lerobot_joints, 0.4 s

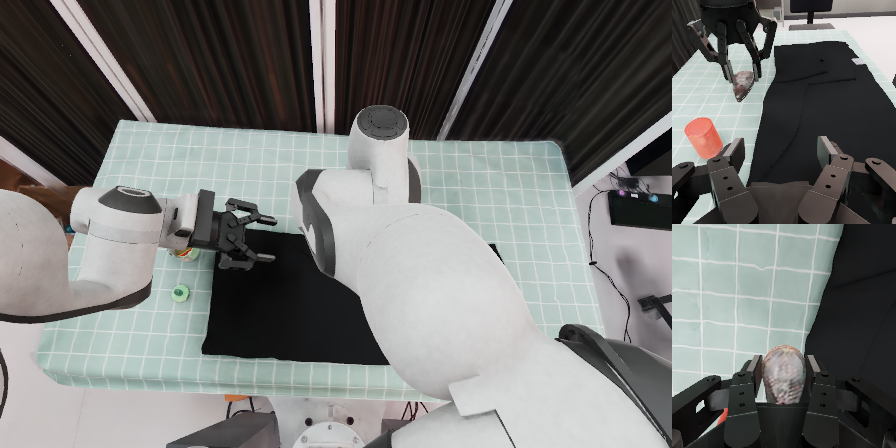R joints 54 26 -33 -122 24 142 43, 537 -44 89, 0 1 -100, -99 -12 0, 38. L joints 28 19 -18 -137 -67 118 108, 458 145 115, 5 -87 -48, -100 -4 -2, 66. Camera 210 3 864, 36 1 -93, 5 -100 1
{"right_j1.pos": 53.7, "right_j2.pos": 26.4, "right_j3.pos": -32.8, "right_j4.pos": -121.5, "right_j5.pos": 23.9, "right_j6.pos": 142.1, "right_j7.pos": 42.7, "right_grip.pos": 44, "left_j1.pos": 28.1, "left_j2.pos": 19.2, "left_j3.pos": -18.0, "left_j4.pos": -137.0, "left_j5.pos": -66.7, "left_j6.pos": 117.6, "left_j7.pos": 107.6, "left_grip.pos": 78}

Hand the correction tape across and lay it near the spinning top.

{"right_j1.pos": 66.7, "right_j2.pos": 20.7, "right_j3.pos": -32.9, "right_j4.pos": -126.7, "right_j5.pos": 18.1, "right_j6.pos": 142.8, "right_j7.pos": 62.5, "right_grip.pos": 0, "left_j1.pos": 28.1, "left_j2.pos": 16.0, "left_j3.pos": -18.0, "left_j4.pos": -139.4, "left_j5.pos": -67.1, "left_j6.pos": 117.8, "left_j7.pos": 105.7, "left_grip.pos": 78}
